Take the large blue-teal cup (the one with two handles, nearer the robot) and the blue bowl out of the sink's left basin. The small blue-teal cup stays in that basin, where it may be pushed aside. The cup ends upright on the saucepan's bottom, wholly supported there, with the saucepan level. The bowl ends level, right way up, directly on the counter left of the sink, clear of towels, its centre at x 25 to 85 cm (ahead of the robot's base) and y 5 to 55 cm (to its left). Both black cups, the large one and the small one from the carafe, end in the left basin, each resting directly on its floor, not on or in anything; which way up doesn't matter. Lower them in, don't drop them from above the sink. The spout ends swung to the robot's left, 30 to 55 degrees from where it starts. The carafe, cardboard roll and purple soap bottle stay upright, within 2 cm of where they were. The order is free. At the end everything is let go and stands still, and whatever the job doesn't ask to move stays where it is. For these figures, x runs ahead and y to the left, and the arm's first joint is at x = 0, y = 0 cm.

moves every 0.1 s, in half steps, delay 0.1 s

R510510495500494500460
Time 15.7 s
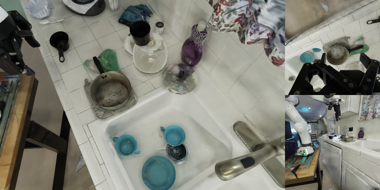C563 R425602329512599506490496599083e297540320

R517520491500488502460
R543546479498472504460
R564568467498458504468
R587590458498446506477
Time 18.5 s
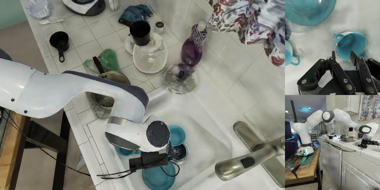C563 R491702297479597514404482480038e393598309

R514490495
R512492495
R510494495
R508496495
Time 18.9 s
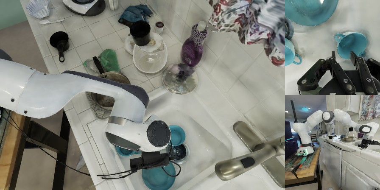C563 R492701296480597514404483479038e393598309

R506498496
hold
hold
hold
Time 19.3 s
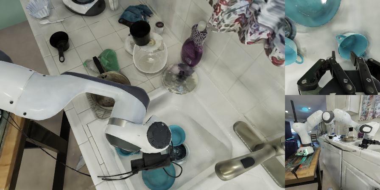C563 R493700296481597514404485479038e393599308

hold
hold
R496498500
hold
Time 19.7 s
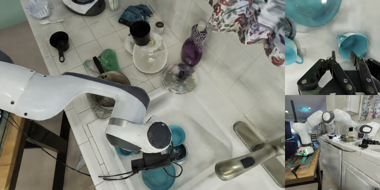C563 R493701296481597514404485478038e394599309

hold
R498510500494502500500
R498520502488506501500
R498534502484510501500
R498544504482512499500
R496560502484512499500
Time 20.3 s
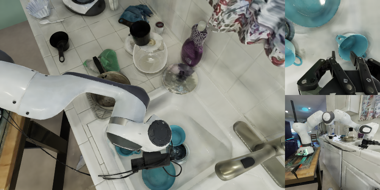C563 R493703296480597512404483479038e394600309

R490572501488510499500
R488568497490508499500
R489560493492506499500
R493538492492506497462
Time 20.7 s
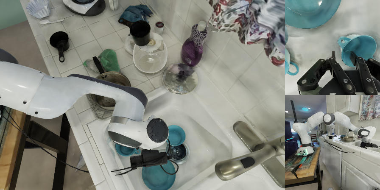C563 R491712297480597509403482482038e395603311

R498518494492506497462
R500506494494506496465
R500500494494506496474
R500500494494506498484
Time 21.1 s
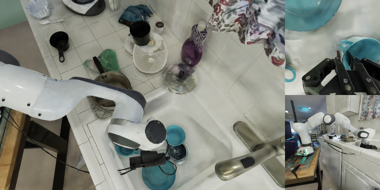C563 R491715297480598509403482482011e395604311

R500500494494506498493
R498504496494504498494
R496508498496502498495
R496508498498502498495
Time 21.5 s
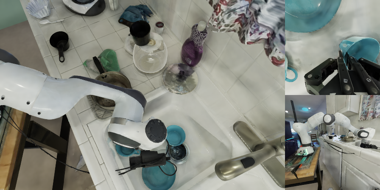C563 R491714297480598507403482484005e395604311

R498508498
R498510498
R498510498
R498492498
R498476498
R504434498
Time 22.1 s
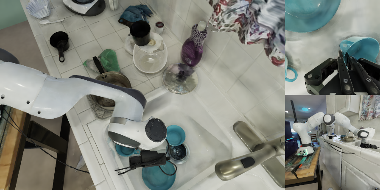C563 R491714297480598507403482484004e395603311

R508396497498500498496
R514352495500498496496
R518322495
R516304499502498498496
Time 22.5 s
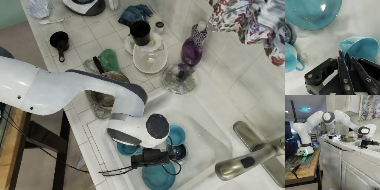C563 R495702296483598507403485484004e394598311

R514302501502498498496
R505306508504500498496
R495310514504502498496
R480316528504508500496
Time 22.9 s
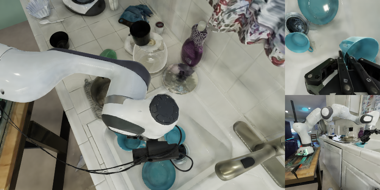C563 R498673297486599507402487482004e390588312

R469318542504512502496
R454326561506516504496
R447330578506518506496
R437346597507522510496
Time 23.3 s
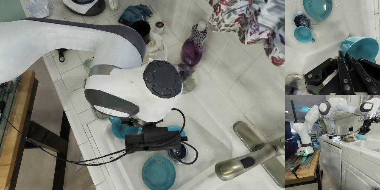C563 R495647301487599508401488487004e386579313

R428360613509526513496
R421394630509530515496
R416422640509532517496
R417468632509532517496
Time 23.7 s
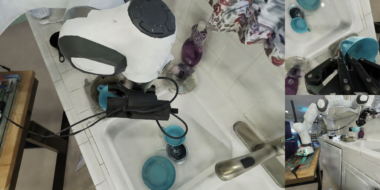C563 R487627316484598511401484499004e380570317

R421504622509530517496
R435558593505524514496
R453600570501520510496
R469634544498516506496
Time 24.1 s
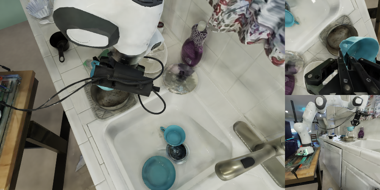C563 R479628333479597515403477512004e375564322

R480650528496512504496
R485636515496508502496
R491616509496506500496
R494582504
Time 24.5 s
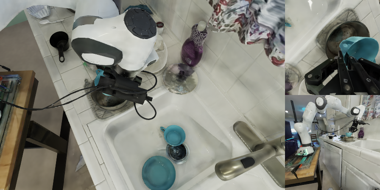C563 R477650337477596514405475517004e375563324

R498558504
R498528504
R500510504
R502500504
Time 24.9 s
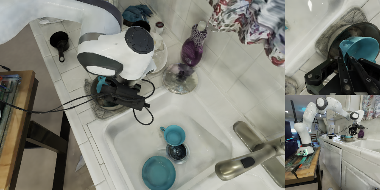C563 R476660337477596513405475518004e376564325

R502496506
R502496506
R500496506
R500496504
R498496504
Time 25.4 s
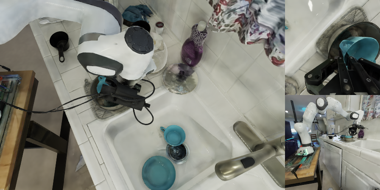C563 R477660337477597513405475519004e376564325

R498496502
R498496500
R498496498
R498496498
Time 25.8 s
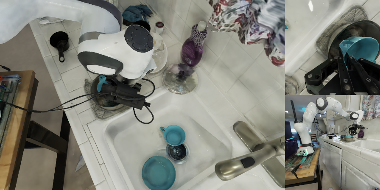C563 R477660338478597513405476519004e376564325

hold
hold
hold
hold
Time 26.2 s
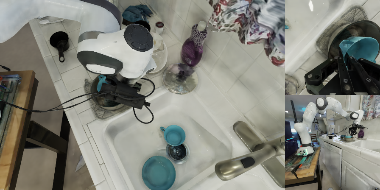C563 R477659338478597513405476519004e376564325

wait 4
R504514498
R506530496
R508530497
R508526499
R510518501502498500514
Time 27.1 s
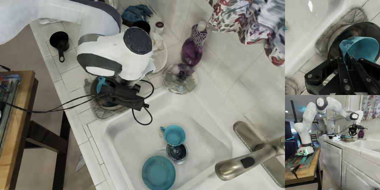C563 R476661337478597513405475519004e376564325

R512514501502498500513
R516494499502498500512
R520478497
R526446494502500498500
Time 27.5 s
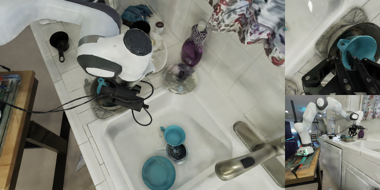C563 R476662337478597513405476520017e376564324

R526418494
R514388505504514496521
R501366518505528490521
R497362538509548485519
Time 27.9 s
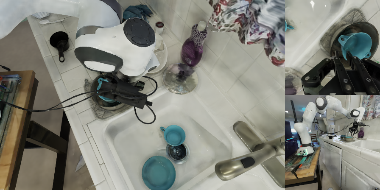C563 R480651336482597513405479523024e374563324

R492364555515560483510
R497382568519572483500
R503400576521578482500
R508414582523580484500
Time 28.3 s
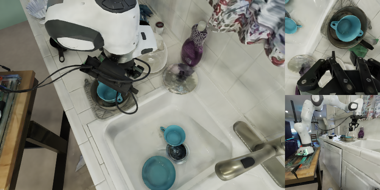C563 R482631342497597522414486549038e365554324

R512422583525582486500
R516428585529582490500
R520432587533582492500
R522442581534576494500
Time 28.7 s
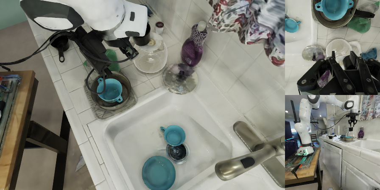C563 R486618354516594531439485578038e356549325

R521450575534568496500
R521480565528552498500
R522504559524538498500
R519528545516524499500
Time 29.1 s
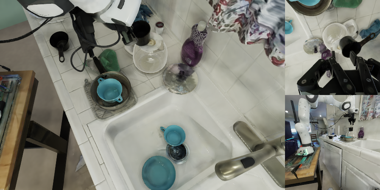C563 R491611364530588536466474591038e352546327

R519538535510514501500
R514532521506506502500
R513520515504504502500
R513510511
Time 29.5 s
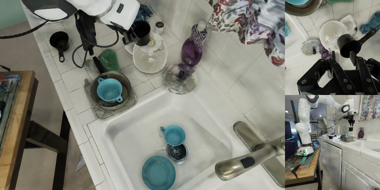C563 R492615368533587537473471592038e352546328

R511504511
R511504511
R511504511
R511504509
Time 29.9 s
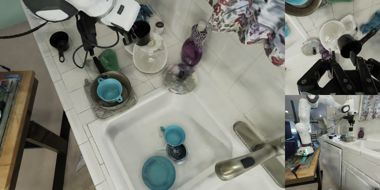C563 R492615369533587537473471592038e352547328

R511504507
R508502503
R508498499
R506496498
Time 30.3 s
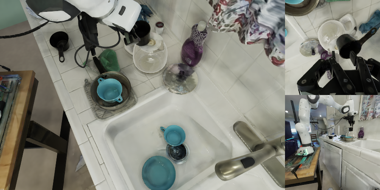C563 R493616370533586538474470592038e353547328

R502496498
hold
hold
hold
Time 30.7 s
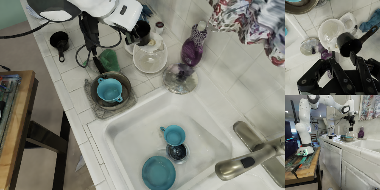C563 R494615370533586538474470592038e354547329

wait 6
R502510504500504502500
R509518509502508504500
R517534515502510504500
R523544518500512504500
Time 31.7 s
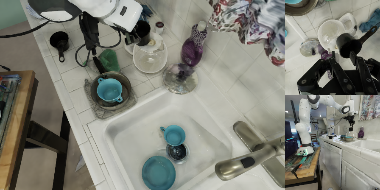C563 R493617370533587538476469592038e354548329

R532554524500510502500
R538558525500506498500
R538552521
R535542518
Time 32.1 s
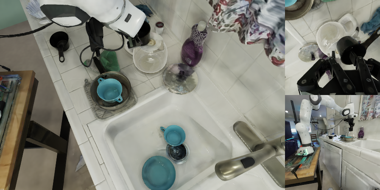C563 R495625374531587537480467592038e358550331

R529524512500502496462
R523508508500502496462
R519498507500502496465
R514494505500502494474
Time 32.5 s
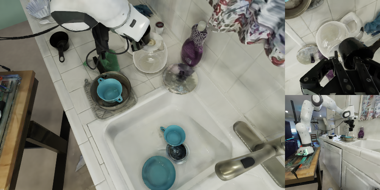C563 R497629375531588537480468593021e361552332

R512496503500502496484
R510498501500502496493
R510480501500502496495
R508460501500502496495
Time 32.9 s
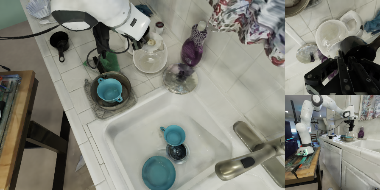C563 R498629375532587537481468593005e361552332

R505436490500498498495
R502422476498494498495
R495434462498492500495
R492452448496490502495
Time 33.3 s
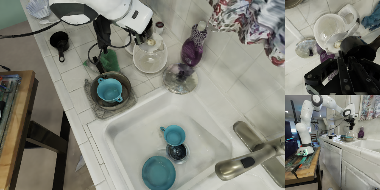C563 R501621376534586538480467592005e361552332

R487474455496490502495
R486488469496490502495
R485496483496492502495
R483496491496492502495
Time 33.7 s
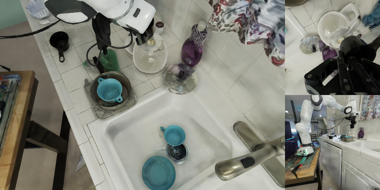C563 R502617371534586538479468592005e361552330

R483496491496492502495
R483496491496492502495
R487494491498494500495
R489494491
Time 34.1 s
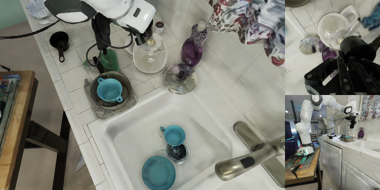C563 R501617371532587538477468592005e361552330

R491496493
R494500496
R494504500
R494506502
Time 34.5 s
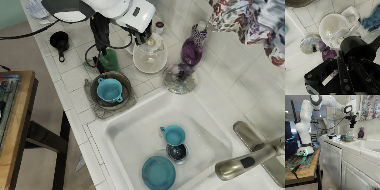C563 R500616369532587538476469592005e360551329

R496504502
R498502502
hold
hold
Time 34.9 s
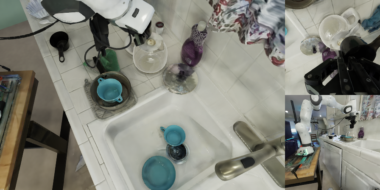C563 R499617369532587538476468592005e360551329

hold
hold
hold
hold
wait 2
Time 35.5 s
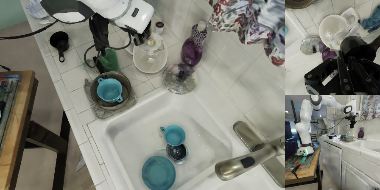C563 R500616369532587538476468592005e360551329

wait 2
R501502484498498500495
R504504468498494502495
R507510427496486502495
R506514391494480502495
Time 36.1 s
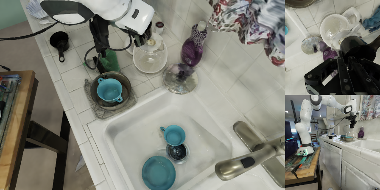C563 R500617367532587538475469592005e360551328

R512522361494474504495
R517526346494468504495
R525536344494464504495
R533548347494462502495
